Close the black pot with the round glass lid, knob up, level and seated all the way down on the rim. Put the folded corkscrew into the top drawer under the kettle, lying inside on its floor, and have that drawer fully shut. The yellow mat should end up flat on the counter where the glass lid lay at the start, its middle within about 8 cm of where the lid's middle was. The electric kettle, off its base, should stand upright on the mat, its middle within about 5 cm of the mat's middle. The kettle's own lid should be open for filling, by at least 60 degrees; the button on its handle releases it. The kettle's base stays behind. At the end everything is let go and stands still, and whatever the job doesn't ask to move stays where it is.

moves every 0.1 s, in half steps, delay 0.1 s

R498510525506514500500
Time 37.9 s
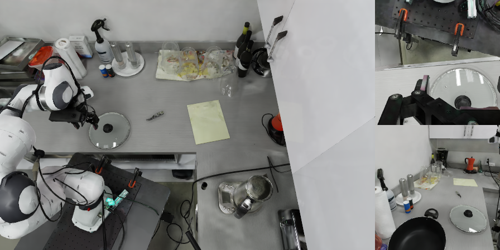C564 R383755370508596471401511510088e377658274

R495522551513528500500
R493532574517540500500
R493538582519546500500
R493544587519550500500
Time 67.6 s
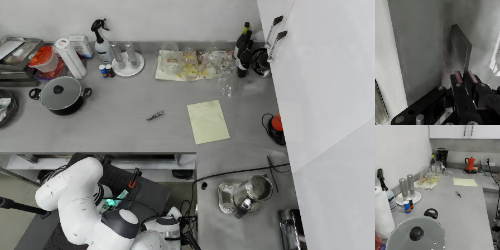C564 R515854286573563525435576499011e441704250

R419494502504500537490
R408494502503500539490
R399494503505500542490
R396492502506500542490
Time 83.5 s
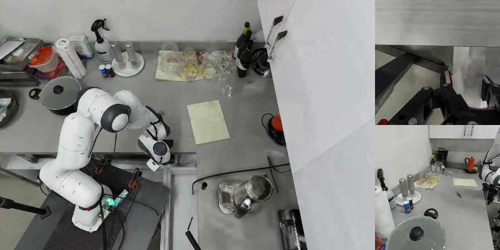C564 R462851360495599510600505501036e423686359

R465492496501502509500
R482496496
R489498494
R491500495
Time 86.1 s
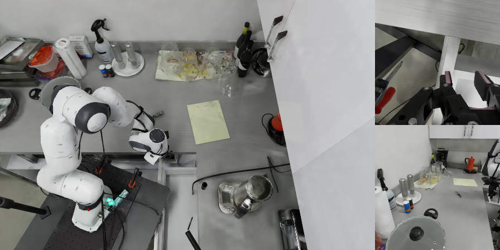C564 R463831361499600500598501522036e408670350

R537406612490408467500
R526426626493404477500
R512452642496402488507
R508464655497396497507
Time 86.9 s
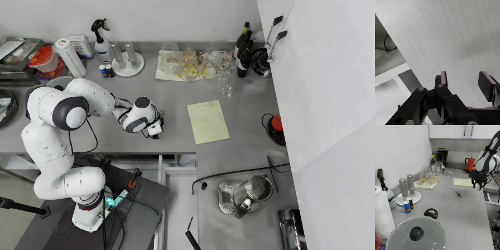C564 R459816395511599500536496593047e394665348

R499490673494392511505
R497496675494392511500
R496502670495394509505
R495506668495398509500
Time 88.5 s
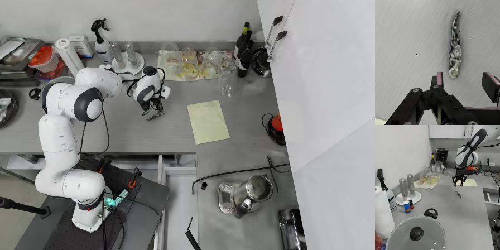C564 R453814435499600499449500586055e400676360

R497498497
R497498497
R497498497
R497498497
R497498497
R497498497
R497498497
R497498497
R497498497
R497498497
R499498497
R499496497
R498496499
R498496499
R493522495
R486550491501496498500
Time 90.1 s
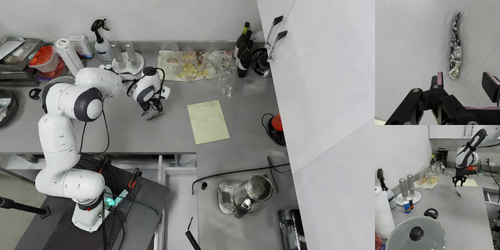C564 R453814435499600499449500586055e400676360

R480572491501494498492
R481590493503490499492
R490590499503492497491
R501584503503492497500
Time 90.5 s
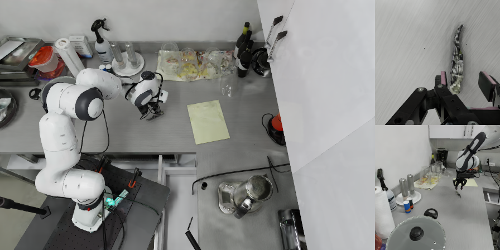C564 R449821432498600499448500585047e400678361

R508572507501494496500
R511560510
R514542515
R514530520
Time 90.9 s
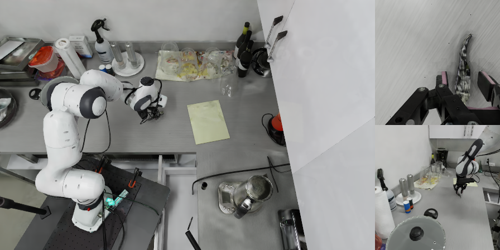C564 R448830430499600498446501584045e400682365

R514522520
R514518520
R512518519504498499460
R512518515503498499460
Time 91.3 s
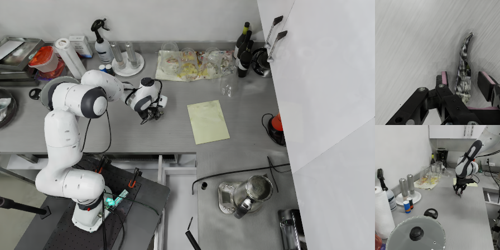C564 R448831431499600499446501584043e401683366

R509514510503498499460
R504510506501500498468
R499504504500500500478
R500500500
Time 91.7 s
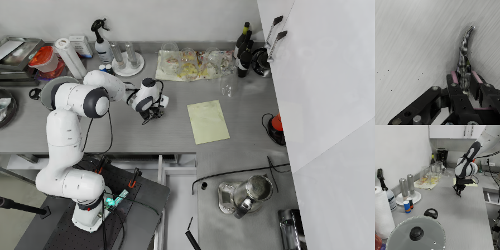C564 R450833432499600499445500584020e402685367

hold
hold
R499500497500500500514
hold
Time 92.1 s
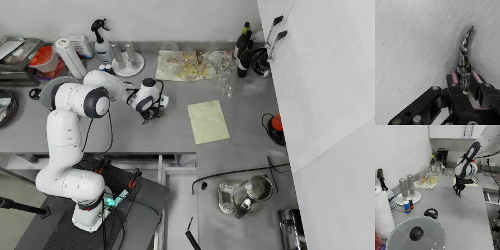C564 R450833433499600500445500584020e402685367

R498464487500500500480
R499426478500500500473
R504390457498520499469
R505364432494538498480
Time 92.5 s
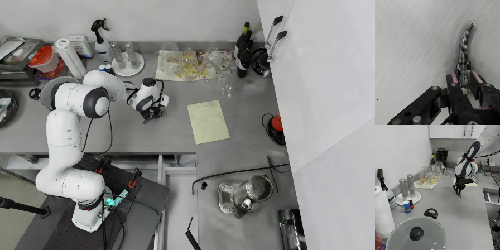C564 R451832433500600500446500584021e402685367

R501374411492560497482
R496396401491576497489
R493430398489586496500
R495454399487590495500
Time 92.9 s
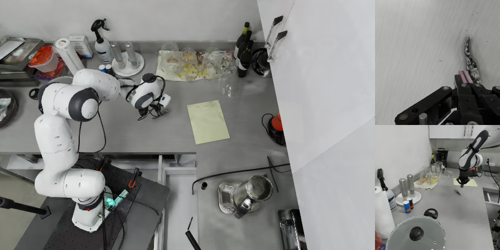C564 R456815425502600499471502596000e397674358

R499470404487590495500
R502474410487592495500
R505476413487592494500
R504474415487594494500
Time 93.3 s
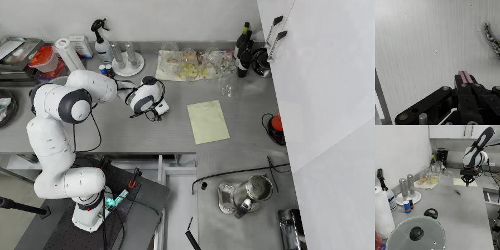C564 R459812413504600493516506599000e393671355

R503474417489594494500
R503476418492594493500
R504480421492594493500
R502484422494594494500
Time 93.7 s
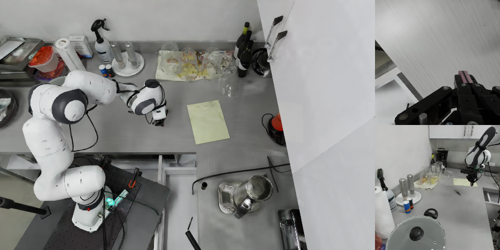C564 R463811404505599488553508584000e391670354

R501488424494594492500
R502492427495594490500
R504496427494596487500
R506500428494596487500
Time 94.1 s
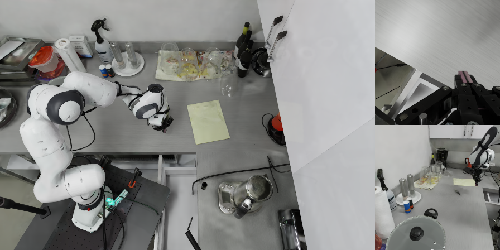C564 R466810394503599484585506553000e389669353

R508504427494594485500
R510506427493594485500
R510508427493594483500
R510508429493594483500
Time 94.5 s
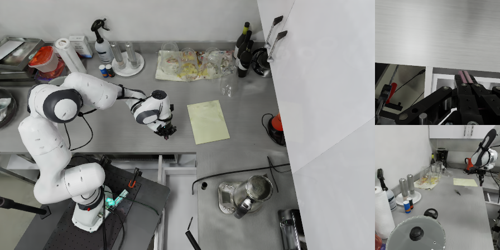C564 R470811382502598481600498504000e387671356

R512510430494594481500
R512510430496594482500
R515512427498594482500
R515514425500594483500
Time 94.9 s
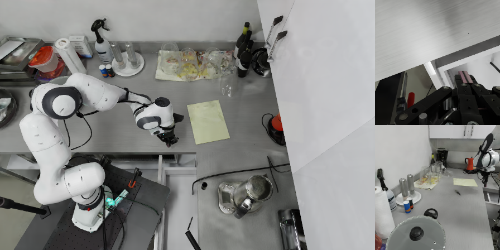C564 R473813373503598478593490465000e385675360

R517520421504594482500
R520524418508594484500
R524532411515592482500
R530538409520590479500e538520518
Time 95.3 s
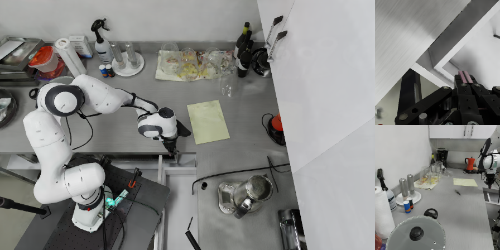C564 R477818360501598480563483424000e386680365

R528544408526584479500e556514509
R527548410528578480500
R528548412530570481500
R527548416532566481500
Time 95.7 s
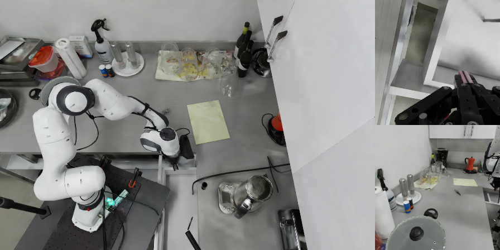C564 R482825345506599490524489404000e394684367

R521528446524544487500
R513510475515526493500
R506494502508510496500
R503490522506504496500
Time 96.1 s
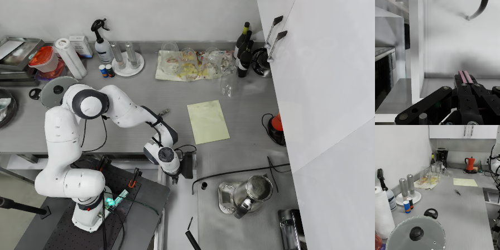C564 R485831334510599498501498400000e404686367

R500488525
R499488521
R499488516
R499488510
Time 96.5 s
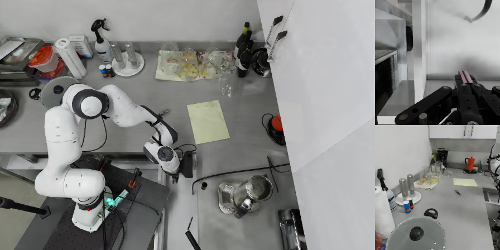C564 R485831336511599499501498400000e404685367

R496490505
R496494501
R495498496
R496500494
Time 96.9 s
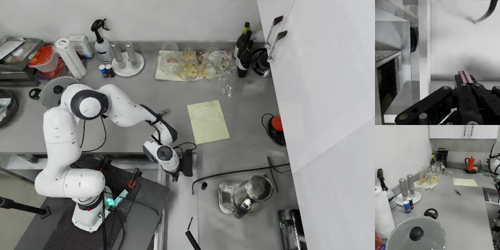C564 R485830338512599500501500400000e404684365

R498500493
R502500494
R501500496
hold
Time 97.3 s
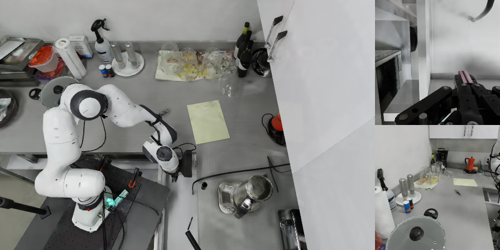C564 R485830337512599500500500400000e404683365

hold
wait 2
R490482530489478509514
R479464560478458514505
R469446595472438520507
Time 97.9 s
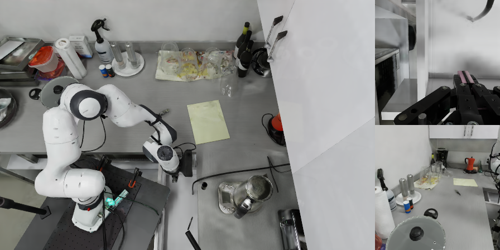C564 R485829337510599498505497400007e402683365

R458436621469428523500
R456440622469418523509
R459444613471414522506e397514515
R467452601476410521509e422514511
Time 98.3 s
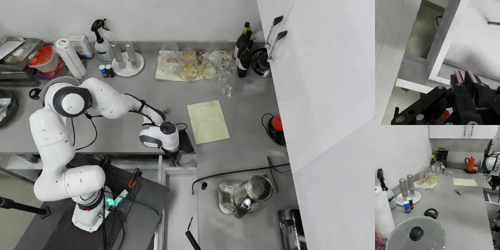C564 R480821352503599487537487408010e391680364

R479458592480406521505
R488466585485400520508
R491472581488398521505
R491476581494396523507
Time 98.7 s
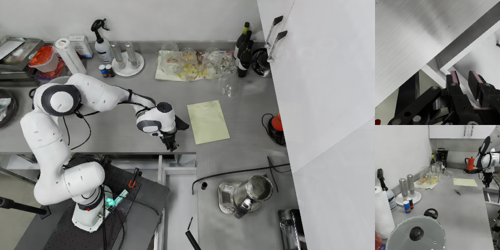C564 R475814370502598479579485440022e382679364

R485480586498396525500
R479482590501396528507
R476482593503396528505
R476484593503394528508
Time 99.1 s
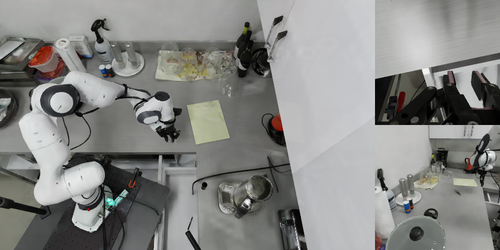C564 R474811382505598479599493487031e382677362

R479486592501394528500e527488488
R477490590502394526506e528492493
R477494590500394525500
R474500586498394523506
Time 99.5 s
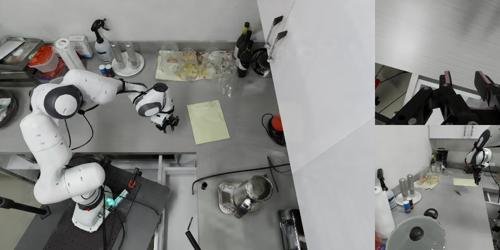C564 R473809395505599484593502538038e385675360

R474504586499392521500
R475510584500392519506
R476514583500392517500
R478518583502392513505
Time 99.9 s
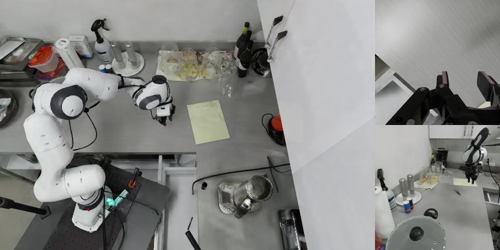C564 R470808409504599488561507579044e389675360

R478522583501392511500
R476526581501390511500
R476530581501390511500
R476534581501390511505
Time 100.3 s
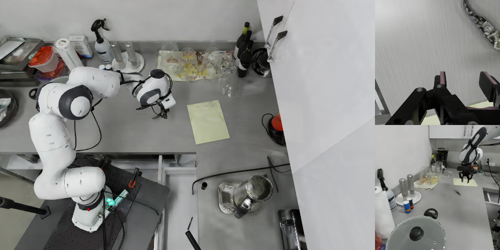C564 R468808423504600495513505599048e393675360

R477538579501392509505
R478542575499394508506
R480548571499398508500
R484552547496428505500
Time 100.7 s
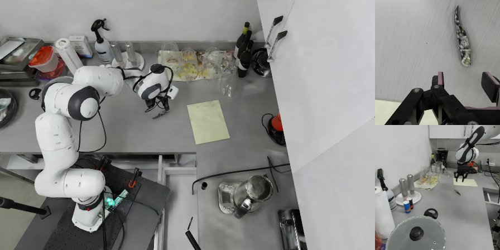C564 R466807435502600502462499592054e398677361

R488554523492456504500
R489554502489476502500
R485552495489484502500
R482550492489488502500
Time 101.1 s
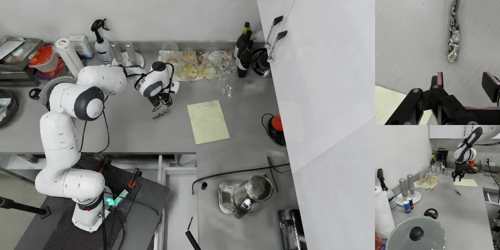C564 R467807441501600504444497582055e401679362

R482548492489490502500
R484544490490492503500
R490530492493496502500
R497514497
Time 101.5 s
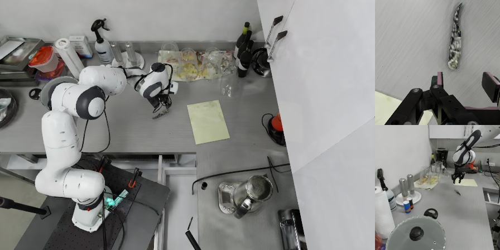C564 R464813440501600501440500580055e401681364

hold
R500492500
R500490500
R499492497
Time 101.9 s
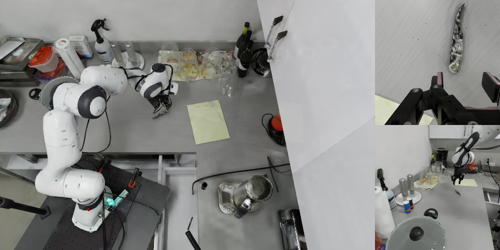C564 R465814440500600499439501580055e401683365

R498494495
R496496494
R496496494
R496496494
R496496494
R496496494
R496498494
R495498496
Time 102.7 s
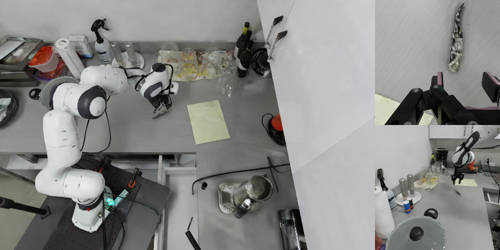C564 R465814440500600500440500580055e401682365

hold
hold
hold
hold
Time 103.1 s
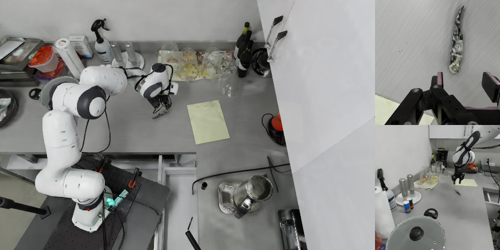C564 R464813439500600500440500580055e401682365

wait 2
R504502501
R504502499
R494526492500502500495
R484552484500502500495
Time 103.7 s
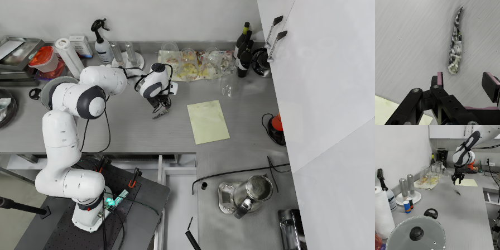C564 R464813439499600499440500580055e401682365

R477574481501504498491
R472588484503504499495
R477588492503506499491
R486582497503506499495
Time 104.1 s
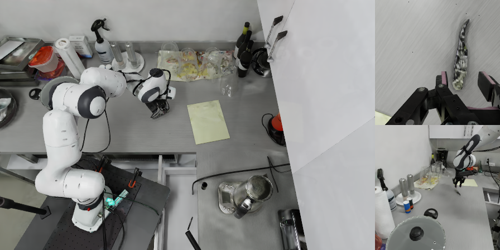C564 R460821435500600498440502580045e400683366

R496568505504506499492
R502558511504504499500
R506542515506504500500
R507528515506504500500
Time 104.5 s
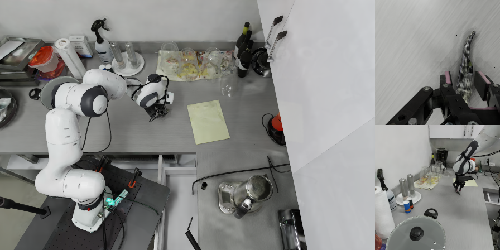C564 R458830433500600497440503580036e400687369

R509520518506504502489
R509514518506504502489
R507514517506504502491
R507514517506502502500
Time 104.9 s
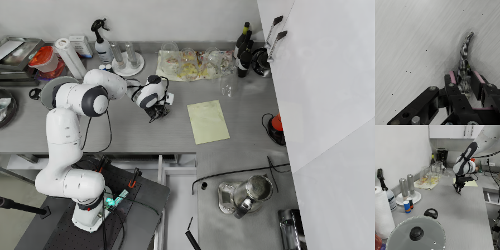C564 R458831433501600497441503581025e400688369

R507514515
R507512511
R504510508
R502506505
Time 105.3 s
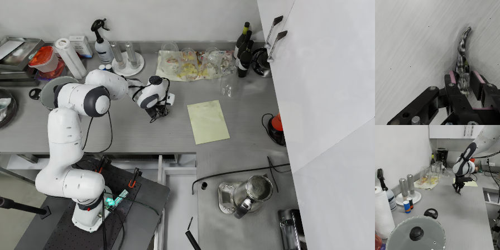C564 R459832435500600499442500581025e402689370

hold
hold
R499500497500500500475
R499500497500500500475
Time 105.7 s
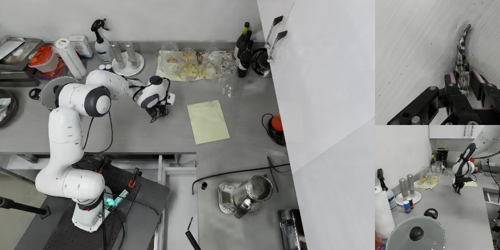C564 R459833436500600500441500581024e402690370

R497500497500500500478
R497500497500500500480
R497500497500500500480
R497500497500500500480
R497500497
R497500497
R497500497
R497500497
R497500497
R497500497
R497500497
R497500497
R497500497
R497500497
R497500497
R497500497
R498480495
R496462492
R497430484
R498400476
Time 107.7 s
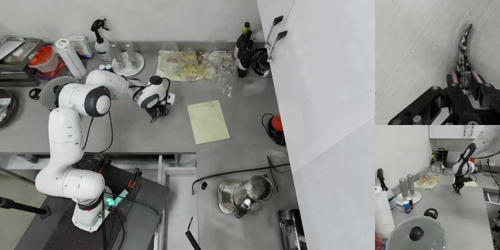C564 R459832436500600500441500581020e402689370

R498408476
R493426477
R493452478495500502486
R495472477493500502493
